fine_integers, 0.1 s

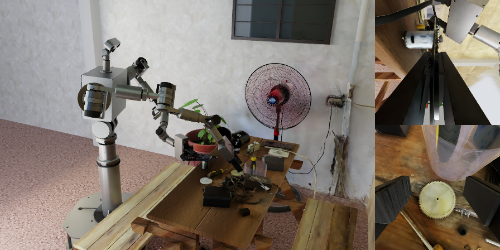R 713 -203 55, 60 0 -80, 0 -100 0, 72. L 459 -108 65, 67 -74 1, 0 1 100, 7. Camera 617 -1835 875, -10 93 -34, 99 11 0
71278,-20296,5495,29824,16,9840,7200,45912,-10776,6518,14871,5707,5723,653

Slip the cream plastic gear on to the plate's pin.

71187,-20283,5129,29834,43,9862,7200,46324,-10379,6450,14921,5761,5803,43
